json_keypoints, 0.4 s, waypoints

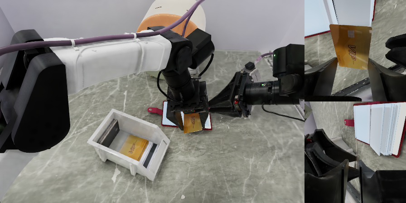R 332 -194 100, 43 72 -55, -9 -57 -82, 20. L 293 -139 68, 3 -40 -92, -13 -91 39, 53. Camera -14 -20 501, 66 -1 -75, 1 -100 3
{"right": {"points": [280.6, -279.7, 166.1, 333.8, -182.4, 116.2, 330.1, -205.0, 83.8]}, "left": {"points": [289.5, -91.2, 177.5, 288.3, -172.1, 81.7, 298.1, -106.0, 53.3]}}

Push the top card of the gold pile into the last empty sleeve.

{"right": {"points": [281.0, -281.4, 165.2, 335.0, -183.5, 117.2, 331.4, -206.4, 83.7]}, "left": {"points": [291.6, -92.8, 180.5, 291.3, -173.0, 84.8, 301.4, -110.5, 57.3]}}
